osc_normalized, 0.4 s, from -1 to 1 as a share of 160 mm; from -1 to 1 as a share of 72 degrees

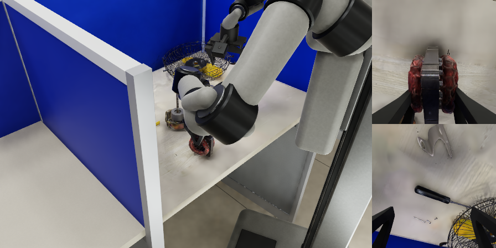R 307 -170 172, 0 0 -100, 100 4 0, 89. L 286 88 60, 0 -1 -100, 16 99 -1, 39. Camera 0 807 715, 33 -71 -62, -91 -42 0

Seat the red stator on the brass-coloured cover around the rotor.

[0.000, 0.000, 0.000, 0.000, 0.000, 0.000, -0.97, 0.010, -0.001, 0.000, -0.003, -0.006, 0.597, 1.00]
